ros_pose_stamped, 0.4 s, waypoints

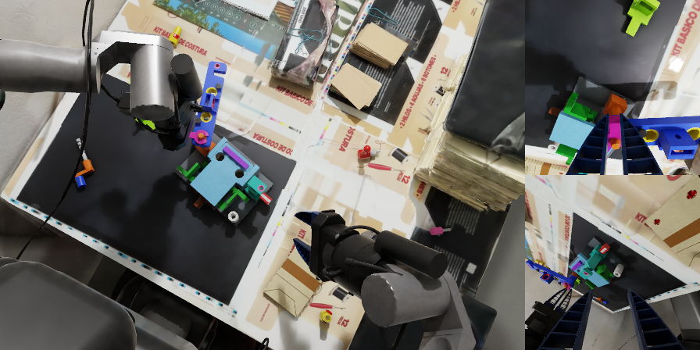R 319 -199 178, 14 55 -82, -83 -38 -40, 46. L 408 109 115, 0 0 -100, 97 26 0, 13. Camera 229 -168 971, 19 10 -98, 44 -90 0
right_pose: {position: {x: 0.3185, y: -0.1993, z: 0.1781}, orientation: {x: -0.826, y: 0.477, z: 0.081, w: 0.289}}
right_gripper: {position: 0.0458}
left_pose: {position: {x: 0.4084, y: 0.1091, z: 0.1147}, orientation: {x: 0.610, y: 0.792, z: 0.001, w: 0.001}}
left_gripper: {position: 0.0134}

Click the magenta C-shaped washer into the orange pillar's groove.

right_pose: {position: {x: 0.3181, y: -0.1997, z: 0.1778}, orientation: {x: -0.827, y: 0.477, z: 0.080, w: 0.288}}
left_pose: {position: {x: 0.4084, y: 0.1079, z: 0.1147}, orientation: {x: 0.605, y: 0.796, z: 0.001, w: 0.001}}
left_gripper: {position: 0.0282}
